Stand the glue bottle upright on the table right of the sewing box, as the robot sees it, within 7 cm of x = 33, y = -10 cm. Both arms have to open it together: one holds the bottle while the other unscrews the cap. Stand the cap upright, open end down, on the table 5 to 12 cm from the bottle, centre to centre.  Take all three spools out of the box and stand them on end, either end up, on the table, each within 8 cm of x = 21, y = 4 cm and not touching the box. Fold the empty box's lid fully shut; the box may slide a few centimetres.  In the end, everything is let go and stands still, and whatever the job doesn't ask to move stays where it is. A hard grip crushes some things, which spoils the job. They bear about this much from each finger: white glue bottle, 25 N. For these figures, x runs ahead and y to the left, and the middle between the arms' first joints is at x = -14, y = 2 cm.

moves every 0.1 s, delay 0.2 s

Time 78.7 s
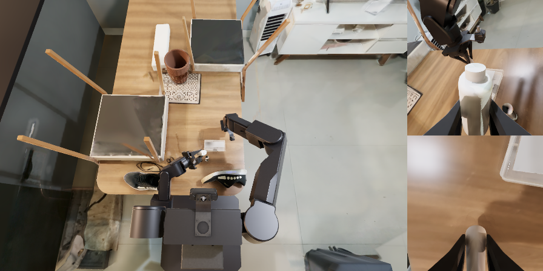C571 R543815373499600500401499485022e580718327 L504780327573535559542544421026e442798239

R497523496
R496515496e496516499
R496510498e497512499
R494508496498499500520
R497508496498499499520
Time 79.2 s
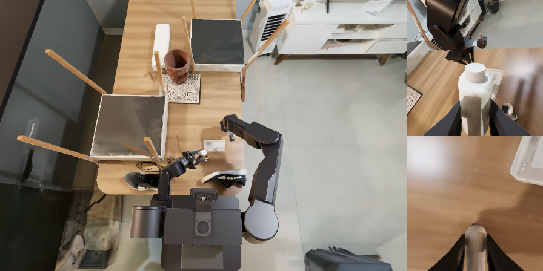C571 R543820374500600501401500484022e579722327 L504780327573535559542544421026e442798239

R497508497500499499513
R495508496
R495507495
R496505496
R499502499
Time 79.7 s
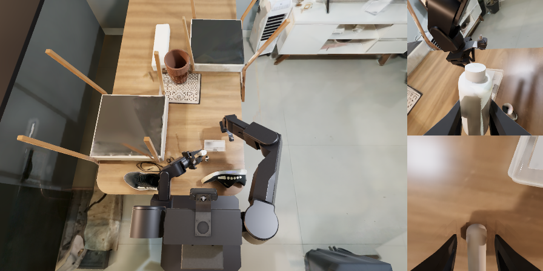C571 R542821373500600500401500484041e578723326 L504780327573535559542544421026e442798239

R501489501
R501477502
R500461503500501501500
R501447507
R501445502498507507500
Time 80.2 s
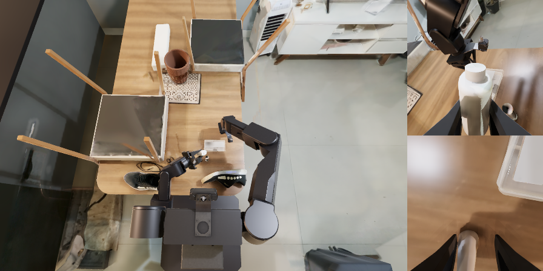C571 R540818371501600498402501482041e579721326 L504780327573535559542544421026e442798239

R497450491493512511500
R494457484492513512507
R492457484492513513507
R491454486493513513507
R493453488493513513500
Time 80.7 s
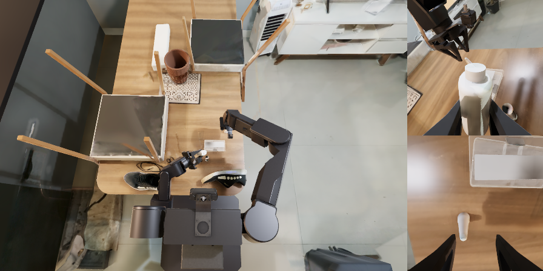C571 R537798366485598487401485502047e588711324 L504780327573535559542544421026e442798239

R492456485493513513505
R492460483493513512500
R489466480493513512500
R488470478493513513500e526512485
R487477473492512513500e527522483
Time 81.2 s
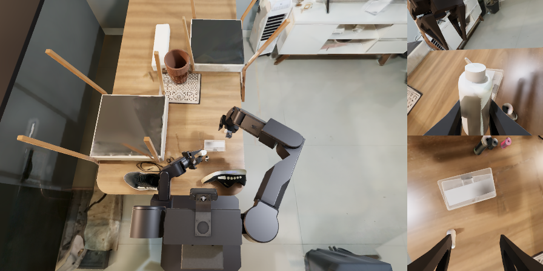C571 R531780357462590480410469530053e599710319 L504780327573535559542544421026e442798239

R486487466490513514500
R485491465491512513500
R485489467492512513500
R486488468491513513500
R487489469492512513500e518531477
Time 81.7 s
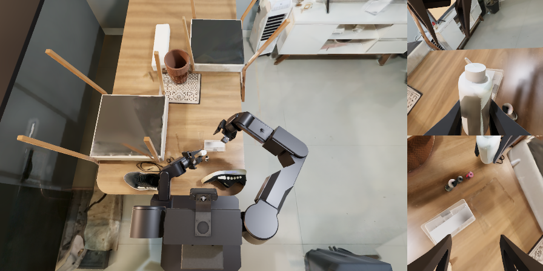C571 R522773343439577479428458555053e608722312 L504780327573535559542544421026e442798239

R495493481495507508500e514510485
R501495485497506504500
R497495485496508505500
R496497479494507506500
R499498484496505504500
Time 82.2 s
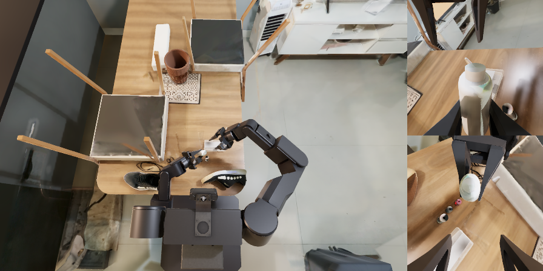C571 R515770333425564482444455570053e613733305 L504780327573535559542544421026e442798239

R500495489498504504500
R500494490498504504500
R501497490497503503500
R501497490497503502500
R501496492498503502500
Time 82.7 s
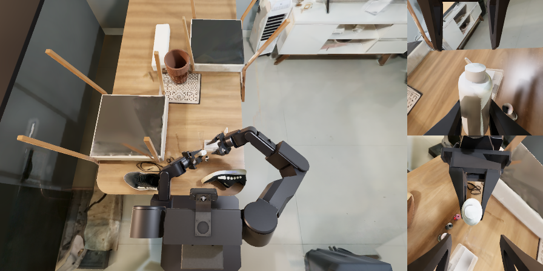C571 R512769327420558484453455576053e615737301 L504780327573535559542544421026e442798239

R502497491498503502500
R502498491498503502500
R503499493
R504499496
R505498499
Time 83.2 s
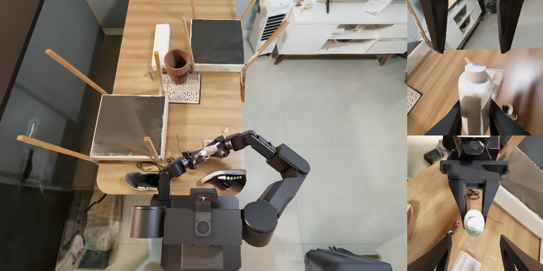C571 R511768325418555487457456579053e617738299 L504780327573535559542544421026e442798239

R505498499
R505498499
R505498499
R504499499
hold
hold
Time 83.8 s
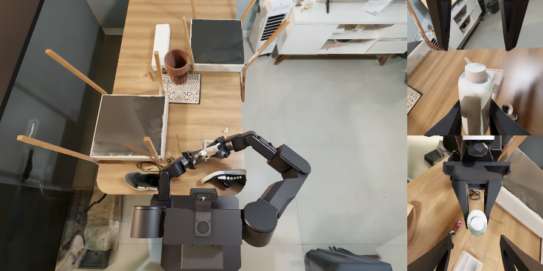C571 R512768324418555487458456579053e617738298 L504780327573535559542544421026e442798239

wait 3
R494503499
R488507499
R488506497
R486506497
R485507498
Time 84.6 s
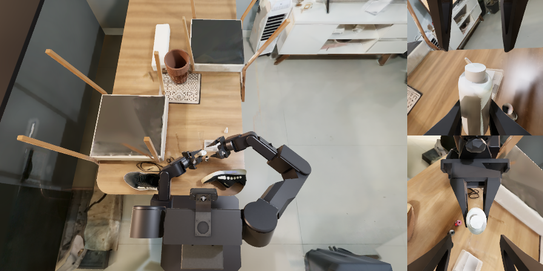C571 R511769325417555488459456580053e617739298 L504780327573535559542544421026e442798239

R485508497
R487509496
R490507498
R490508498500499499495
R489508499500499500495
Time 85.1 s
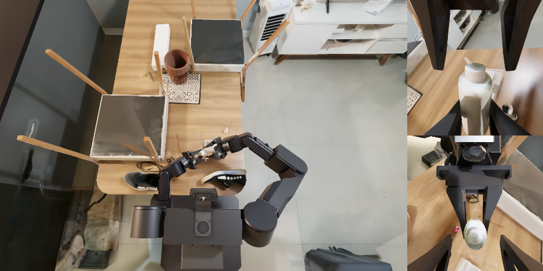C571 R507770324417554488459455580053e614741300 L504780327573535559542544421026e442798239

R488509498
R491508499
R494506500500499499495
R495505501500499499495
R495505501500499499492
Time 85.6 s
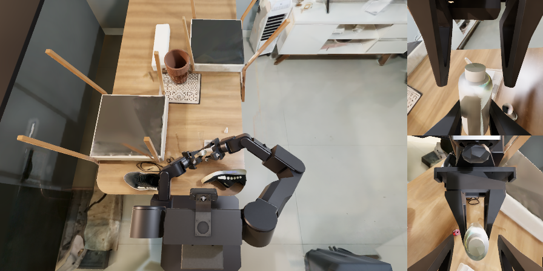C571 R505771323417554487459455580046e613743300 L504780327573535559542544421026e442798239

R495504501500499499492
R495503500500499499492
R496502500501500499492
R498500501501500500492
R499499501501499500492
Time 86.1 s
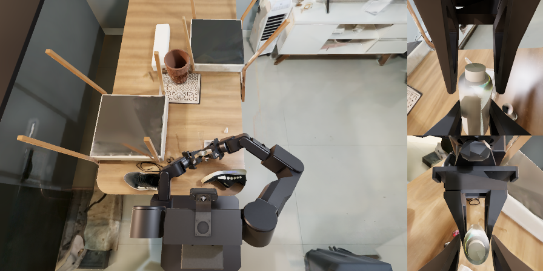C571 R504773323417555487458456580030e612743301 L504780327573535559542544421026e442798239

R499499500500500500492
R499499501500500500495
R499500499500499500495
R499499500500500500506
hold
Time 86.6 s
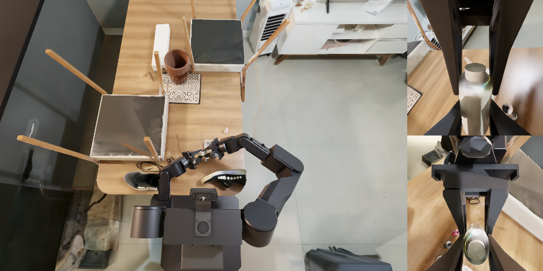C571 R504773323417555487458456579025e612743301 L504780327573535559542544421026e442798239

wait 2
L500500500500500500529
L500500500500500500529
L500500500500500500519
R502499501
R502499501
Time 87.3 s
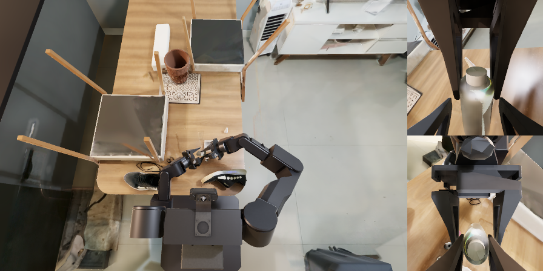C571 R503773323418555487458456579025e611743301 L504780327573535559542544421054e442798239

R502499501
R502499501
R511502508499501499500 L492497494
R518504514498502497500 L485493488
R528507525499504495500 L476491484
R535508530499506494500 L470491481
R525507523500505495500 L479494487
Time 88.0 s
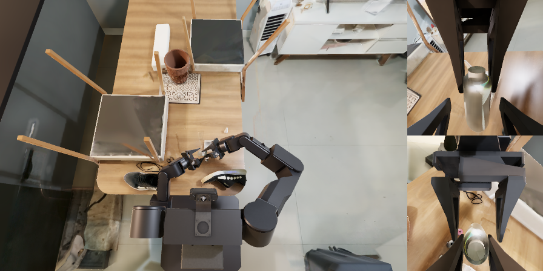C571 R507774325418555484457459580025e612742301 L501777324575533557542543420054e440798238

R525507522499505495500 L481492490
R527508522498504494500 L479488488
R526508523499505494500 L479491490
R527513524498507493500 L480493491501498502500
R528520520496506490500 L482490490
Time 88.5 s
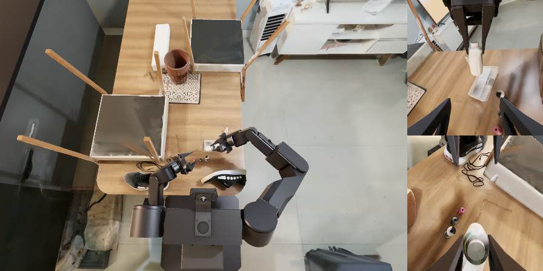C571 R518777334422561487459465584025e615738301 L492773319575534557542543420054e431796234

R529522521496507489500 L480490490
R530521523496508489500 L479490490
R530523521495508489500 L480488489
R528523519494508490500 L480490490
R526523519494508490500 L480490490
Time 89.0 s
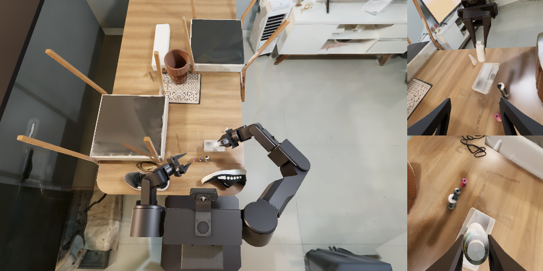C571 R529787342432573489462477590025e615735302 L484767315575533558543543420054e422792231

R526523520494508489500 L480489489
R523521519495507490500 L480490489
R519522518495506490500 L481491490
R519525517494506490500 L482490490
R516522515495506492500 L485492492
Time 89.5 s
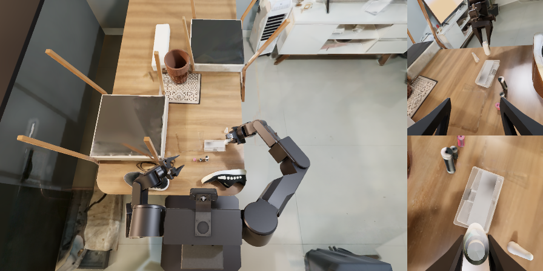C571 R542798350445583489470493595025e613733305 L476762311575533558543543421054e412788228

R511522511498504495500e489496510 L491496495
R506523506499502497500e490498508 L497499496
R504523503500500496500 L499500497
R499520502 L499500497
R498516499 L499499497
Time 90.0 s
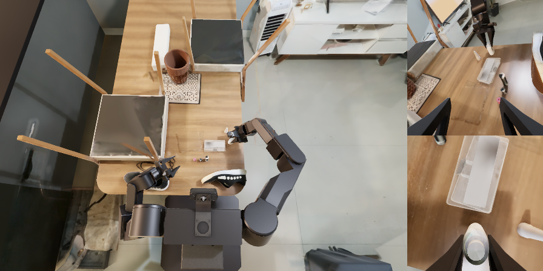C571 R548809354451586488475499597025e609732308 L472760310574533558543544421054e407785227

R499515497 L499499497e504502499
R500513495 L499500498e504503500
R500511494
R500508495498500499530
R499508495498500499530
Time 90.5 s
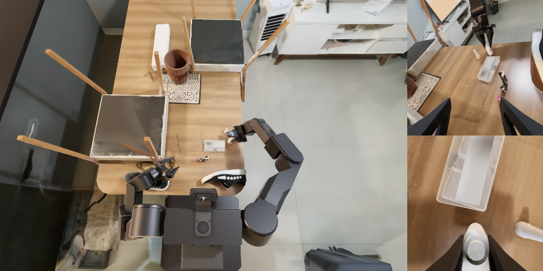C571 R547811355451586489475498597025e607733309 L472760309573535558542544421054e407785226

R499508496499500500520
R498507495
R499507495
R499504497
hold
